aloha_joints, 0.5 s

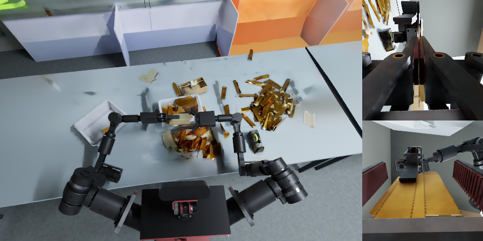R joints -75 96 118 -89 92 92 93, 462 -4 239, 0 100 -5, -99 0 -13, 84. L joints 50 94 -99 -78 -89 70 -15, 477 11 261, 0 -100 -1, -13 -1 99, 1. Camera -120 15 1313, 48 -2 -88, -5 -100 0
[0.875, 1.642, -1.726, -1.353, -1.548, 1.227, -0.270, 0.01, -1.303, 1.676, 2.055, -1.547, 1.603, 1.599, 1.617, 0.98]

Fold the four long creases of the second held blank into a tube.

[0.874, 1.642, -1.726, -1.353, -1.548, 1.227, -0.270, 0.00, -1.307, 1.685, 2.053, -1.475, 1.653, 1.602, 1.542, 0.99]
